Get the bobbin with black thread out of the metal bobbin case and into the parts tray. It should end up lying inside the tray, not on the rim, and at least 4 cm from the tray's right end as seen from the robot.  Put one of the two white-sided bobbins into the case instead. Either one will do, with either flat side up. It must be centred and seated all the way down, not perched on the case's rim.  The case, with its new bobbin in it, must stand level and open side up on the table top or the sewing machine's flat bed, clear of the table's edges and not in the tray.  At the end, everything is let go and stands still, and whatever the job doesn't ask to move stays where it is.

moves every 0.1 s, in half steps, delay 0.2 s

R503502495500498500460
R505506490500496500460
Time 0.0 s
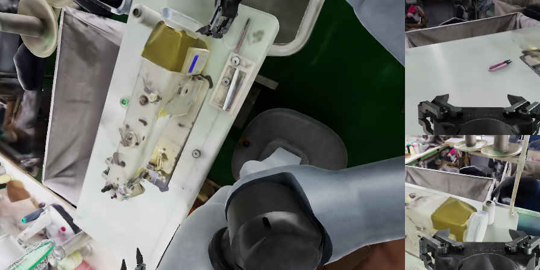C614 R448617294418557501502500600103e576592234 L360659089442560556570501572104e489633066

R508508487500494500460e514458491
R508508487500494500473e516446492
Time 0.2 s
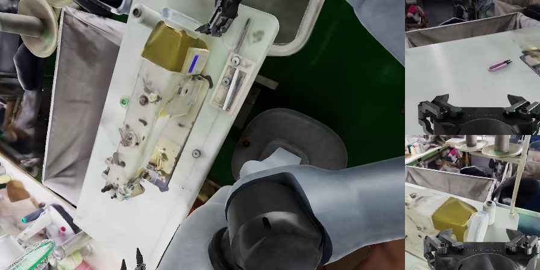C614 R448617293418557500501500600086e576592234 L360659089442560556570501572104e489633066

R509512490499496498486
R506508492500498500494
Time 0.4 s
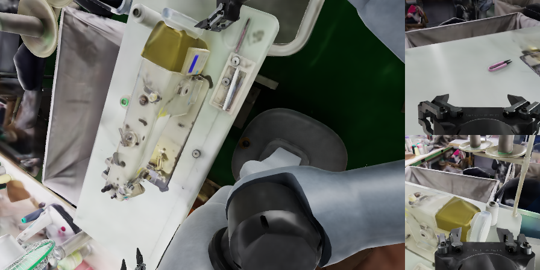C614 R449618291417556498498500600060e577589233 L360659089442560556570501572104e489633066

R506506492e507470496
R506506492500496500500e508462497
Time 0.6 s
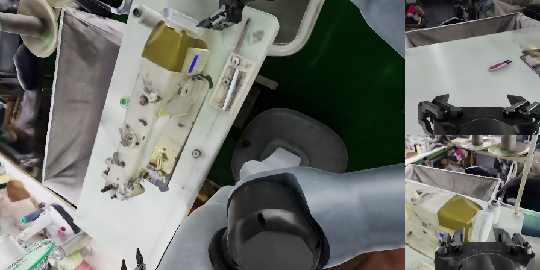C614 R449619291418557498497500600051e578585233 L360659089442560556570501572104e489633066

R505508490
R504506492500496500500
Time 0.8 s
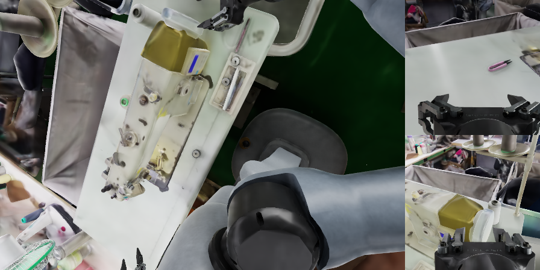C614 R450619290417556497497500600050e579583232 L360659089442560556570501572104e489633066

R506504492
R506506492498496501500e503476497
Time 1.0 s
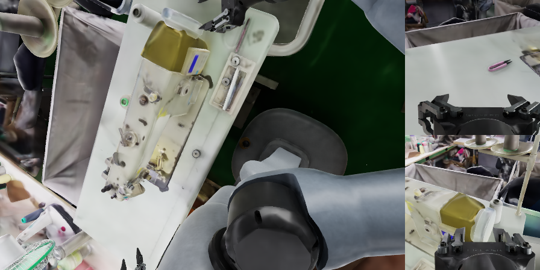C614 R450620289418556496495500600050e579581232 L360659089442560556570501572104e489633066

R506506492e504474499
R506508494500496500500
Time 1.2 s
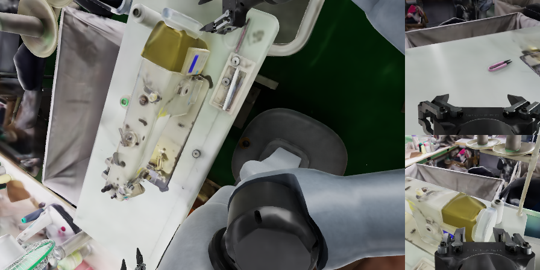C614 R451620288417556495494500600050e579580231 L360659089442560556570501572104e489633066

R506506494
R506506494
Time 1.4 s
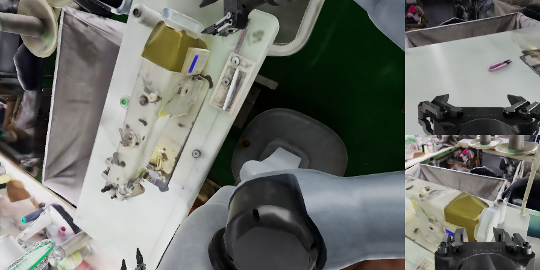C614 R451620287417556494492500600050e580578231 L360659089442560556570501572104e489633066

R504504494
R501502496
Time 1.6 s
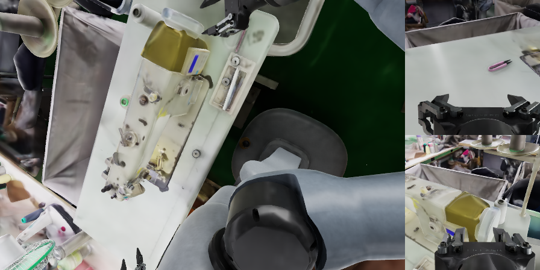C614 R451621287417556493492500600050e580578231 L360659089442560556570501572104e489633066

R501502496
hold
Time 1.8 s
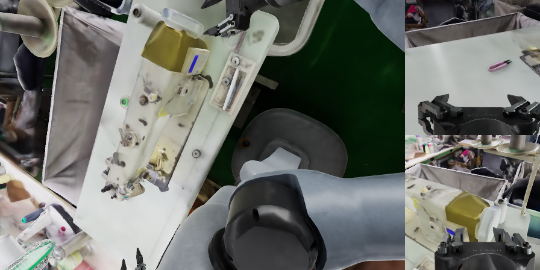C614 R452621287417556494492500600050e580578230 L360659089442560556570501572104e489633066

hold
hold
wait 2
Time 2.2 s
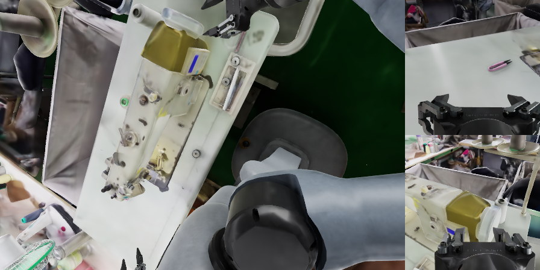C614 R452621286417556493492500600050e580578230 L360659089442560556570501572104e489633066

R499508498e499502503
R501530489499498498500e499508498
R500558475499496498500e499518492
R497580459499494498500e499530485
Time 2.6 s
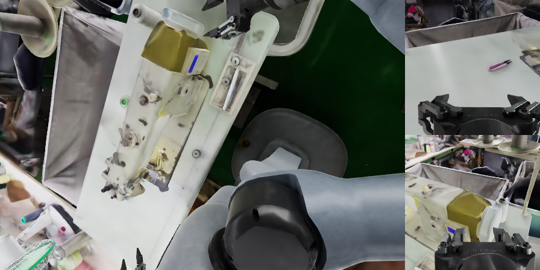C614 R452623286418556493491500600050e580578230 L360659089442560556570501572104e489633066

R490596438497494499500e498538482
R480602416496490501500e497544478
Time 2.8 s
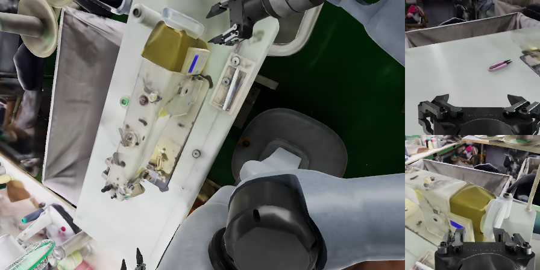C614 R452630283418557491489500599050e580580229 L360659089442560556570501572104e489633066

R470600394495486504500e494548477
R461590378494484506500e492552475
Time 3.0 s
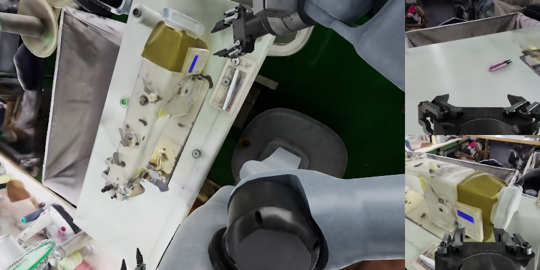C614 R452641276419558489487500599050e580584227 L360659089442560556570501572104e489633066

R454574364495482510500e490552476
R447556357496480514500e488552477
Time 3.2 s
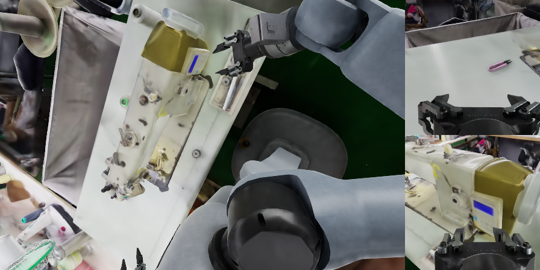C614 R449651265420557484481502598050e579588224 L360659089442560556570501572104e489633066

R444536359495480516500e487550479
R445516369495482516500e486546484
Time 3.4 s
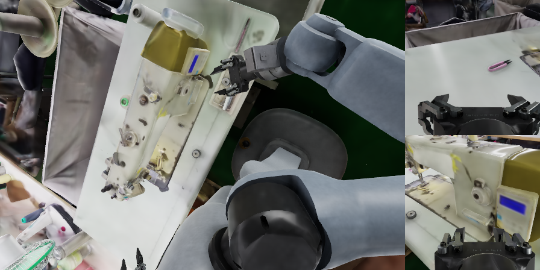C614 R445659251419554478474502597050e578593222 L360659089442560556570501572104e489633066

R453504387497484516500e487538486
R462494414496488514500e490528489
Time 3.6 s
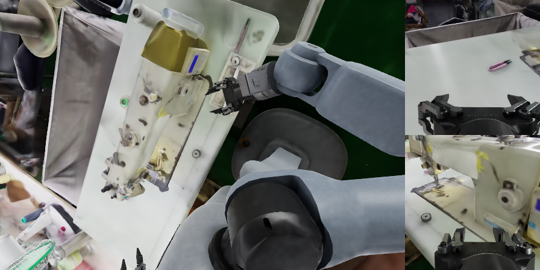C614 R440663237418550471467502595050e577598220 L360659089442560556570501572104e489633066

R476494449496494508500e494518494
R488496483e497508497
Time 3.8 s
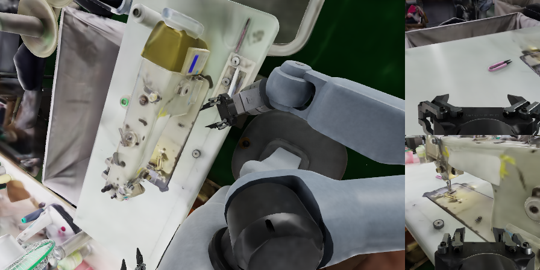C614 R436663226418545466462501593050e576601218 L360659089442560556570501572104e489633066

R496498499
R497498503
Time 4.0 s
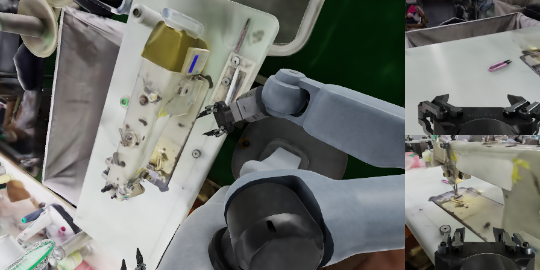C614 R434663222417543464460501592050e575602218 L360659089442560556570501572104e489633066

R497498503
R497500503
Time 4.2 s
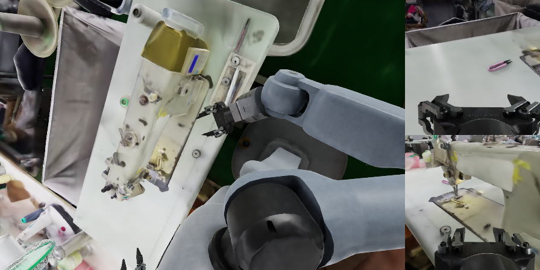C614 R434662222417543464460501592050e575603218 L360659089442560556570501572104e489633066

R497500503
hold
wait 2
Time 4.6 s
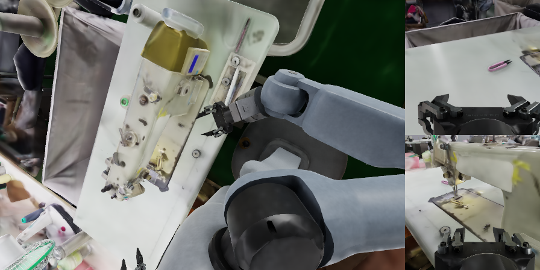C614 R433662222417543464460501592050e575603218 L360659089442560556570501572104e489633066

R497514491e496508495
R488544458499496503500e485534482
R477574413497488505500e471560470
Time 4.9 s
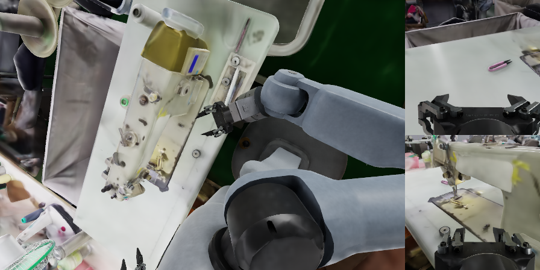C614 R433663222417543464461501592050e575604217 L360659089442560556570501572104e489633066

R467584378496482508500e461574467
R462568369494482508500e458570470
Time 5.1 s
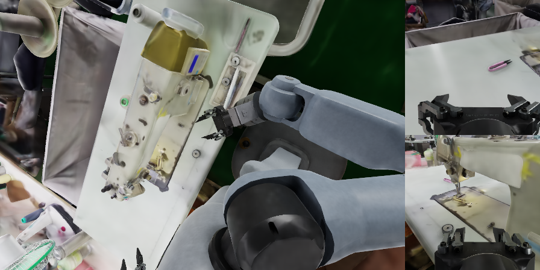C614 R432668216418542462458500591050e573608215 L360659089442560556570501572104e489633066

R473542401496486506500e470548479
R487516456497494503500e485520492
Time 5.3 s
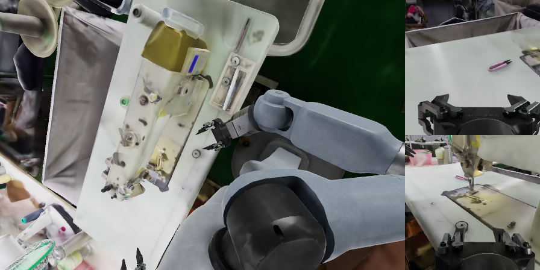C614 R428676203419540456452499588050e570614212 L360659089442560556570501572104e489633066

R497504491
hold
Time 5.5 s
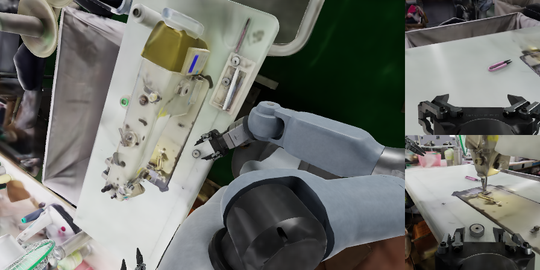C614 R426679195421538452448500586050e567619210 L360659089442560556570501572104e489633066

hold
hold
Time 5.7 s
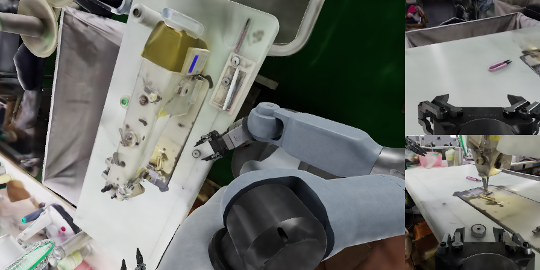C614 R426680194421537452448500586050e567619210 L360659089442560556570501572104e489633066

R494508496
R487514492
R484516491
R487514492
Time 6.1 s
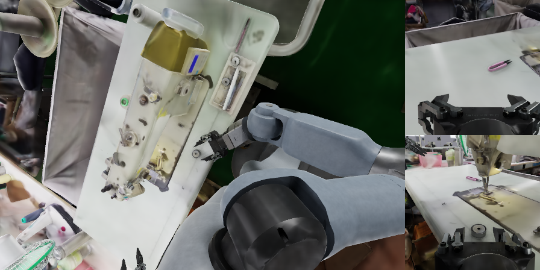C614 R425681194420537452448500586050e566620210 L360659089442560556570501572104e489633066

R492510496e494506515
R494506496e498504518
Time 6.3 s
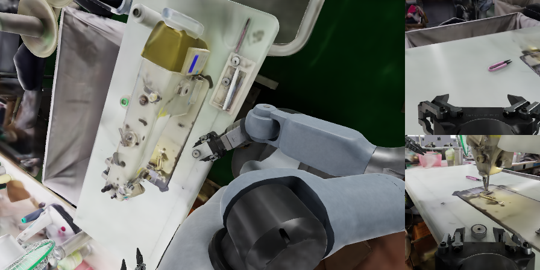C614 R423682193420537452448500586050e565622210 L360659089442560556570501572104e489633066

R494506496
R494506494
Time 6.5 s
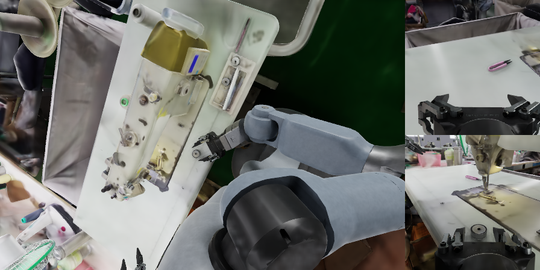C614 R422683192420537452449500586050e564622211 L360659089442560556570501572104e489633066

R492508496
R495506497500500500470
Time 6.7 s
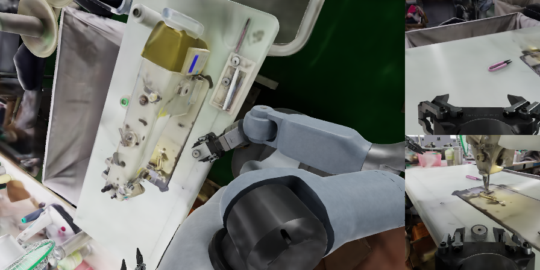C614 R422683192420537452448500586050e564623212 L360659089442560556570501572104e489633066

R498502501500500500470
R500502500502500499478
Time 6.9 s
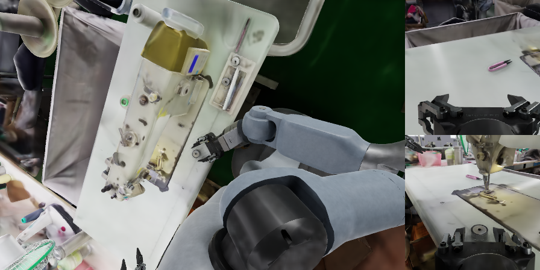C614 R421683191420537452448500586046e563623212 L360659089442560556570501572104e489633066

R500500500502500499490
R502500499499500498490
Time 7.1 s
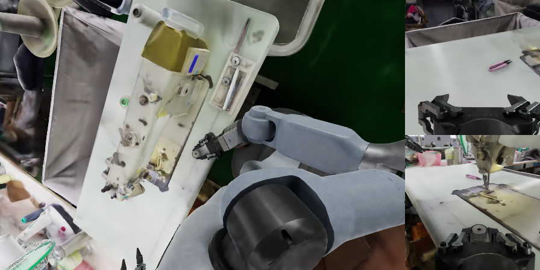C614 R421684192420537452448500586031e563624212 L360659089442560556570501572104e489633066

R502500499499500498490
R502496499
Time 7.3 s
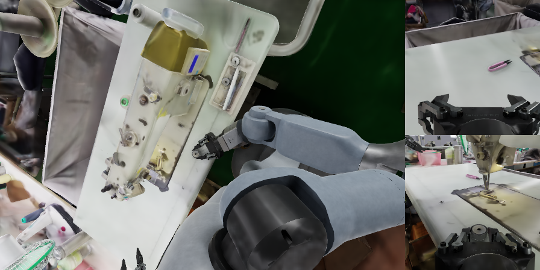C614 R421684192420537452448500586031e563624212 L360659089442560556570501572104e489633066

R502490499
R504480501
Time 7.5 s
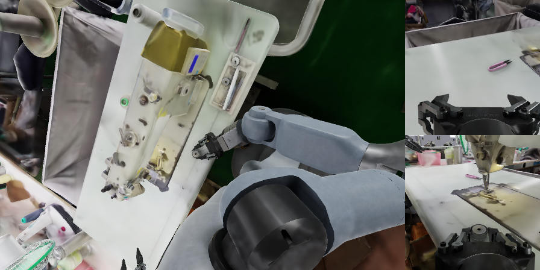C614 R421684192421537452448500586031e563624212 L360659089442560556570501572104e489633066

R507472502
R510468503
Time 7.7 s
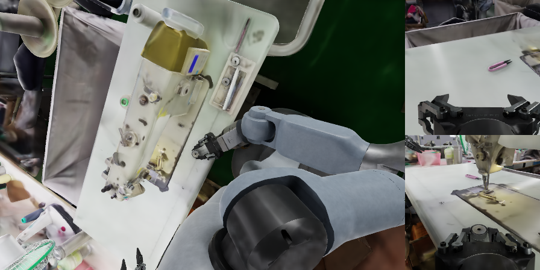C614 R421683192421538452449500586031e563623212 L360659089442560556570501572104e489633066

R507476502
R504488501
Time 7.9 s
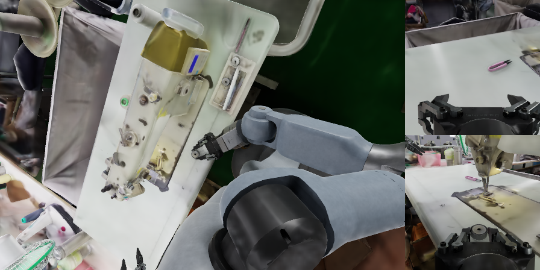C614 R422680192421538452449500586031e564622212 L360659089442560556570501572104e489633066

R502496499
hold
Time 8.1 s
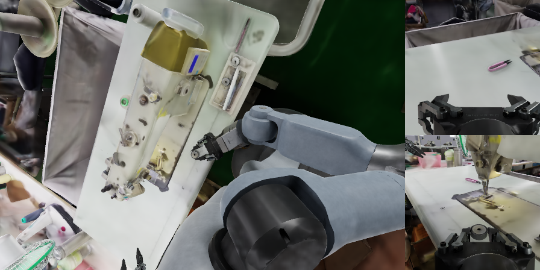C614 R422678193421538452448500586031e565621212 L360659089442560556570501572104e489633066

hold
hold
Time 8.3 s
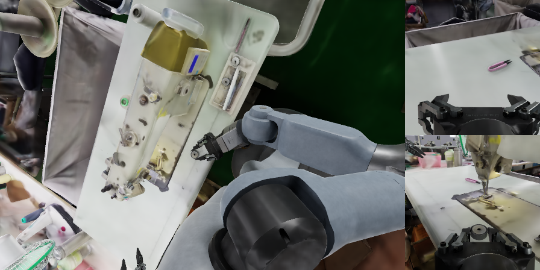C614 R422678193421538452448500586031e565620212 L360659089442560556570501572104e489633066

R506498525498508501490e509488495
R523498598496530499490e528460484
R550498684497556499490e547428471
R583496734501568497490e554408465
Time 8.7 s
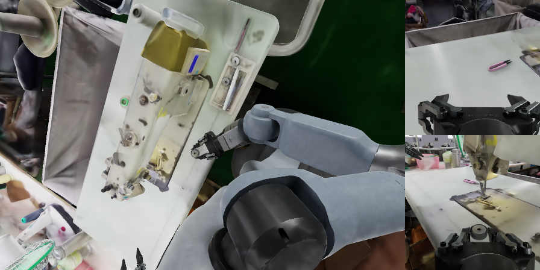C614 R423677197418536456453501588031e567618211 L360659089442560556570501572104e489633066

R599490724503564497490e547408469
R580490656505544496490e529434480
